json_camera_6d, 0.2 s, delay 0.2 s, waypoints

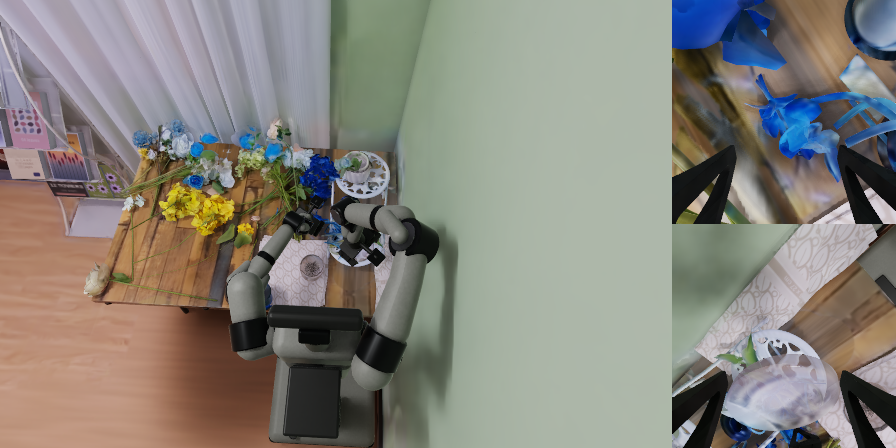R 97 89 1200, 37 41 83, -67 74 -6, 88. L -98 -9 1494, 23 2 97, 83 53 -20, 78. Camera 1362, 2 -46 -89
{"right": {"position": [0.097, 0.089, 1.200], "rotation": [0.638, 0.540, -0.549, -0.675, 0.735, -0.061], "gripper": 0.088}, "left": {"position": [-0.098, -0.009, 1.494], "rotation": [0.515, -0.851, -0.106, 0.826, 0.526, -0.202], "gripper": 0.078}}

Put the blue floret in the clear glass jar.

{"right": {"position": [0.097, 0.088, 1.200], "rotation": [0.638, 0.545, -0.544, -0.674, 0.737, -0.053], "gripper": 0.074}, "left": {"position": [-0.086, -0.009, 1.515], "rotation": [0.524, -0.844, -0.112, 0.818, 0.535, -0.210], "gripper": 0.079}}
